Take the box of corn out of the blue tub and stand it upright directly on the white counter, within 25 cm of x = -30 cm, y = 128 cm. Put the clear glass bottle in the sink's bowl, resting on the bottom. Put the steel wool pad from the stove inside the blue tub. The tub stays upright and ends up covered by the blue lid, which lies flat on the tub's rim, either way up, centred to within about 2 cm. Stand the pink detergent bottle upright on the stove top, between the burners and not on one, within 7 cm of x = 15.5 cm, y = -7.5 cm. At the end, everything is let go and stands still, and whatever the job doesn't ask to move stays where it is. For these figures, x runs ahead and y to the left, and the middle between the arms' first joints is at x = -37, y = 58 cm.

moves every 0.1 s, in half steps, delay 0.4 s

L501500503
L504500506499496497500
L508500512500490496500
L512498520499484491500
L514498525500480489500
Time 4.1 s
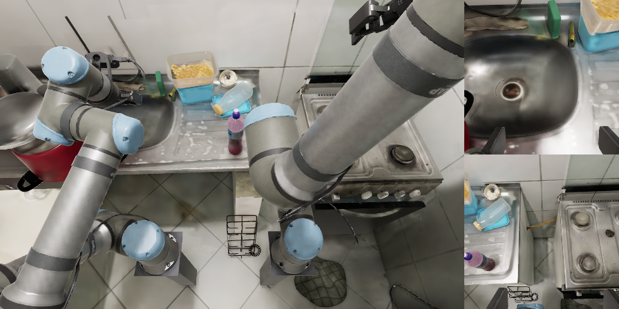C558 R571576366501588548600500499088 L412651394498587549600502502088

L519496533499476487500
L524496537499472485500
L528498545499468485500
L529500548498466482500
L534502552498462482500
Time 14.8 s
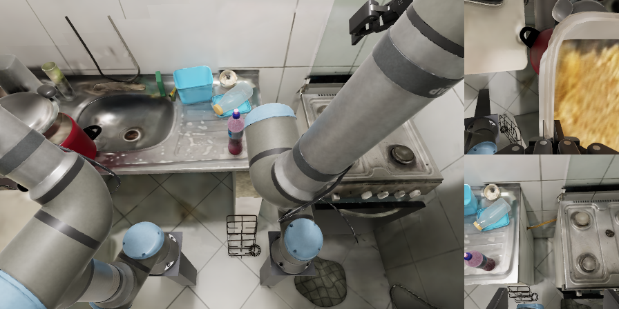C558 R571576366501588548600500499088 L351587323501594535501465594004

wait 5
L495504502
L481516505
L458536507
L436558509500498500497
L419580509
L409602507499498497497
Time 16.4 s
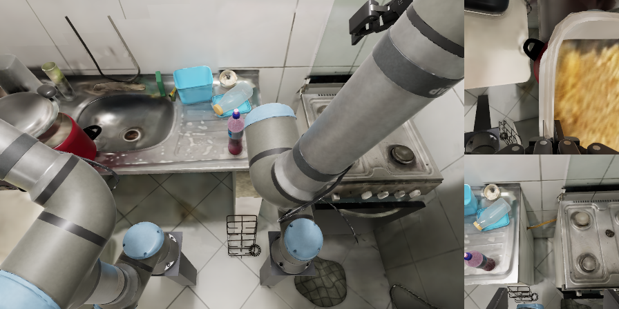C558 R571576366501588548600500499088 L335604322501594535501465594004

L451698466501498498497
L471700459499498497497
L490696455
L505690455501498498497
L520676454501498498497
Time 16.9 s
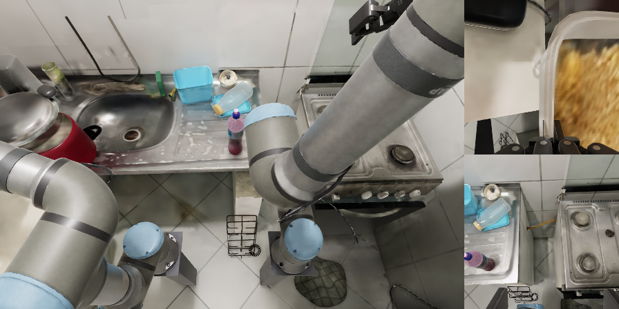C558 R571576366501588548600500499088 L316644318502593535498465593004

L531656458
L537634465
L535608471501498498497
L530578477
L520548486
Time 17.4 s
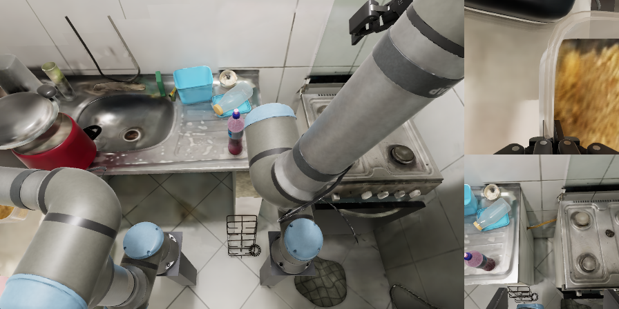C558 R571576366501588548600500499088 L315683309503593536497464593004

L510522495
L503504499
hold
hold
hold
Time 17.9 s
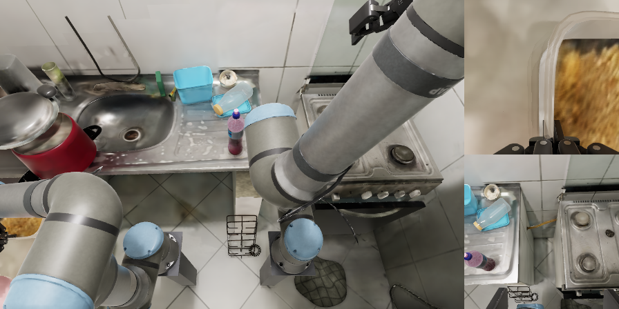C558 R571576366501588548600500499088 L322707303504593536495464593004

L503510499
L506520496
L503520497
L503516499
L500508500500502500532
L500506500500500500532
L500502500500500500531
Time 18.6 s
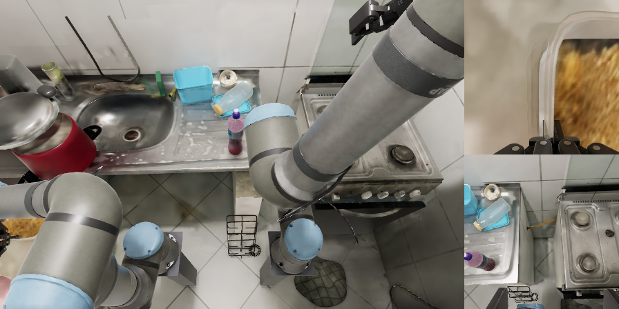C558 R571576366501588548600500499088 L323709302503593536495464593004

L500502500500500500518
L500502500500500500506
hold
hold
hold
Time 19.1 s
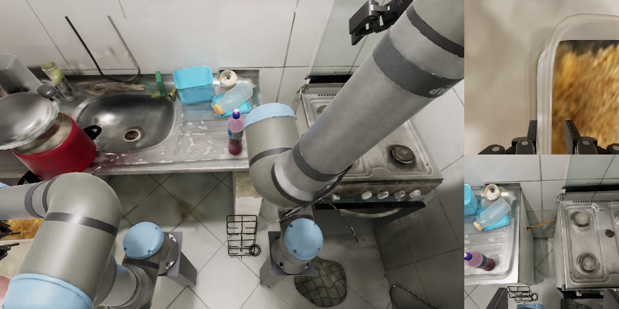C558 R571576366501588548600500499088 L322710302503593536495464593033

hold
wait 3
L501488498500500500526
L500476496500500500526
L500466494500500500525
L498464493500500500512
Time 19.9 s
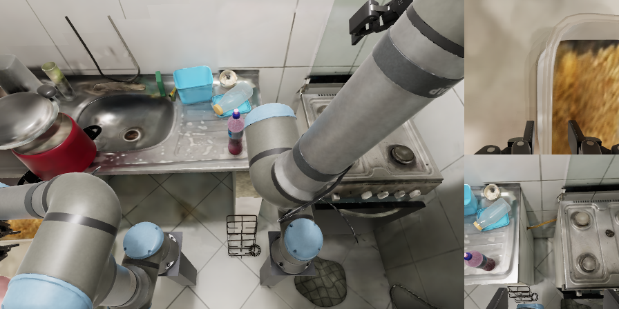C558 R571576366501588548600500499088 L323711302503593536495464593036

L498468495
L498468495500500500526
L500468496500502500526
L498464493499502502525
L498464493499500502512
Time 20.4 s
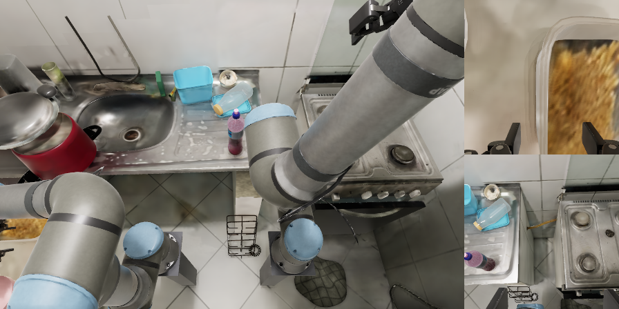C558 R571576366501588548600500499088 L323706301504593536495464593062

L498470495
L499482497
L498492499
L500494500
L500494500
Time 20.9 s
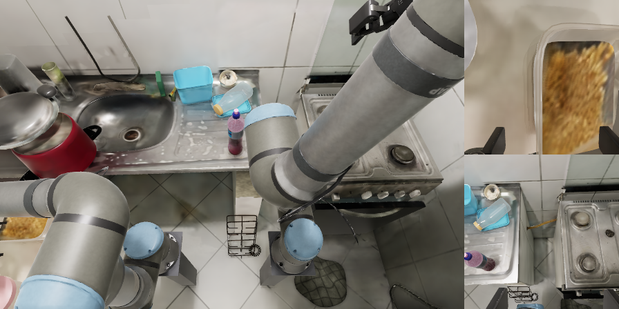C558 R571576366501588548600500499088 L323700300504593536495464593088

hold
hold
hold
L502498505
L505490521499500497500
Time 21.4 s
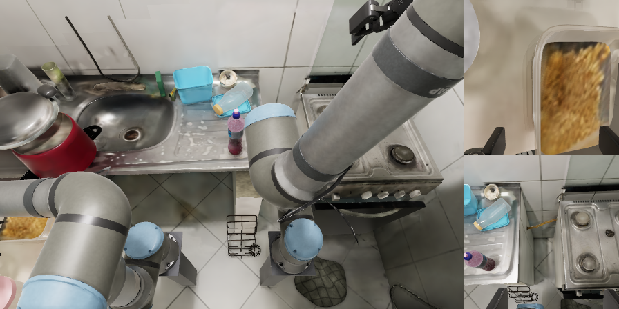C558 R571576366501588548600500499088 L322697300503593536495464593088

L513480544497502497500
L521466566494502493500
L534456584491502495500
L545446599490500492500
L561440608488500493500
L575432611486500492500
L590428610484500496500
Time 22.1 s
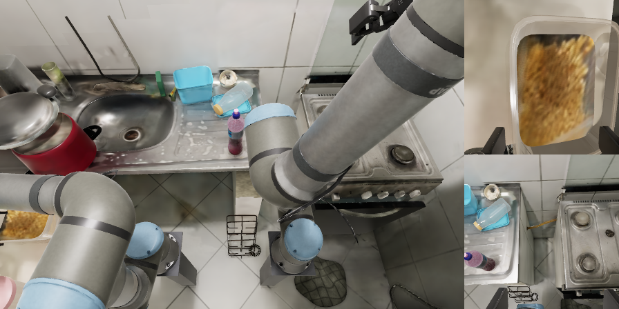C558 R571576366501588548600500499088 L325693308506594533495467594088

L603424605484500496500
L614424594486500499500
L624424578485500501500
L628426563486500503500
L629428544486498503500
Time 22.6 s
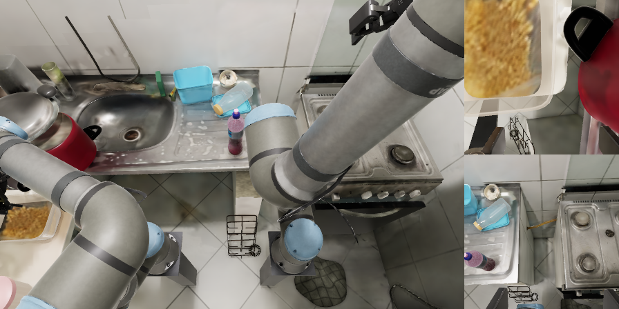C558 R571576366501588548600500499088 L342678333511597523494478597088

L624432525489498506500
L617438507491498507500
L605444494493498508500
L593450482493498506500
L579454475497498507500
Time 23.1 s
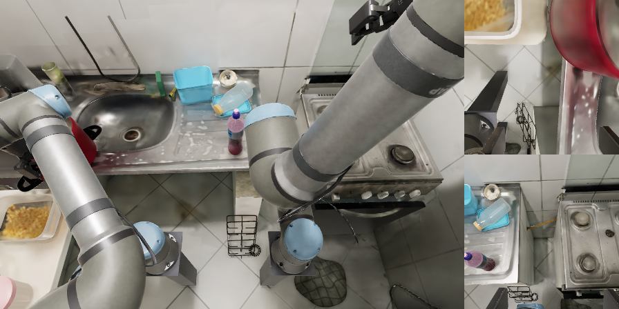C558 R571576366501588548600500499088 L370661348510599512493489599088

L564462469499498508500
L549468468499498508500
L538476470
L527480474500500504500
L518486481
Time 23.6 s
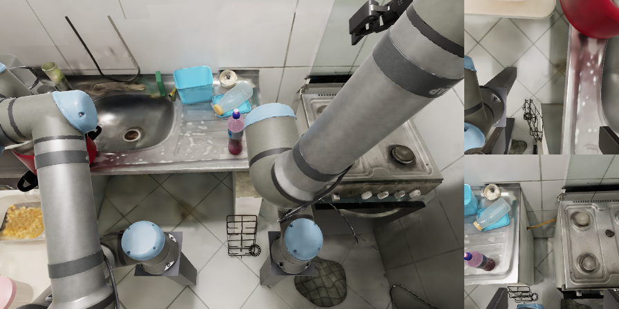C558 R571576366501588548600500499088 L391649346505600507492494599088

L509492488
L504498495
hold
hold
hold
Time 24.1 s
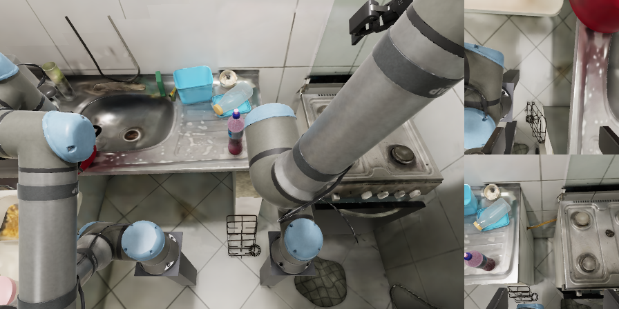C558 R571576366501588548600500499088 L399644339500600507492493599088

hold
R506502500
R526504499498496499500
R556510500496492499500
R587518502494488498500
R613530508493484497500
R636542514491480496500
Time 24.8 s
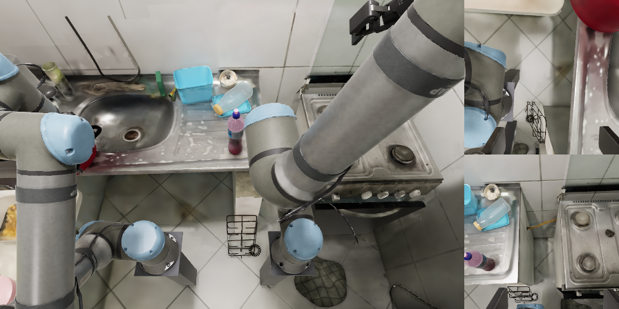C558 R571576366501588548600499500088 L400643339500600507492493599088

R654556524489476496500
R669574536487474495500
R678594550485472494500
R680616566485470494500
R677638580485468494500
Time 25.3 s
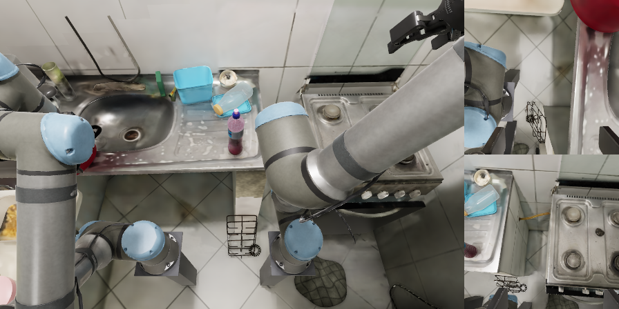C558 R595582368497590543599497511088 L400643339500600507492493599088

R667660595485466494500
R654682607483464493500
R635698617484464492500
R611712623484464492500
R589720625486464492500
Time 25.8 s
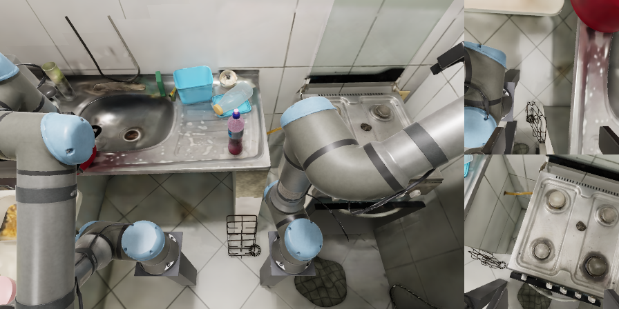C558 R636607382493595531594495534088 L400643339500600507492493599088

R563726623486464492500
R542728617486466492500
R518724608486468492500
R501716597488470493500
R486702585488472491500
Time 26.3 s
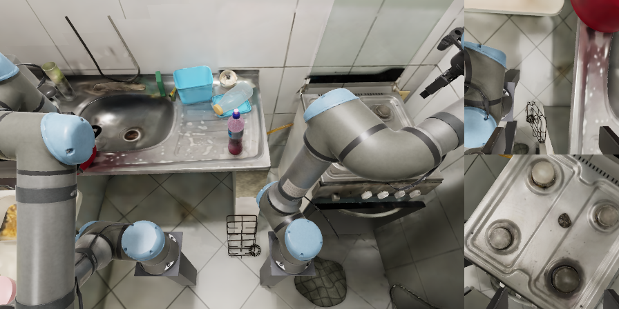C558 R663654409492598517580496560088 L400643339500600507492493599088

R477684570490474492500
R469662557490476494500
R467638545491480495500
R470612533493484495500
R474582522497488497500
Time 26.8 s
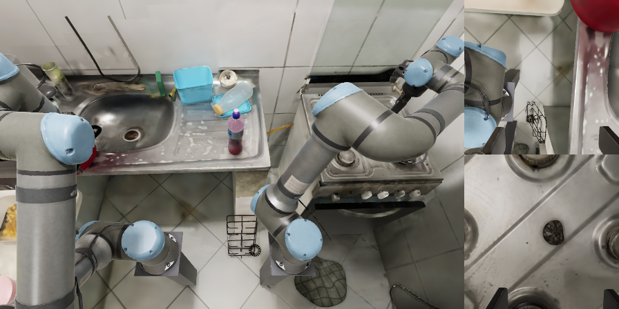C558 R666703432496600506563498578088 L400643339500600507492493599088

R482550512498492499500
R492522505
R497508501
hold
hold
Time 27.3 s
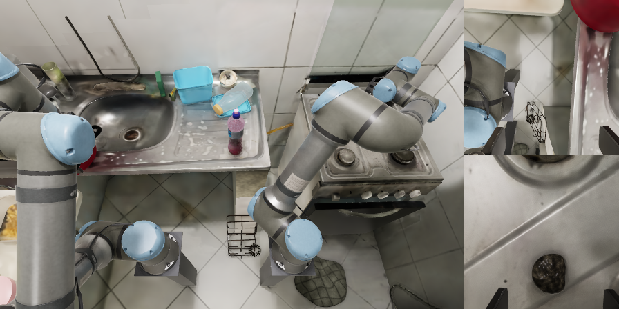C558 R660730440500600501551500586088 L400643339500600507492493599088

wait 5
R500512496500502500488
R500522494500504500488
R500530489500506500489
R502528490500506500500
R501526492
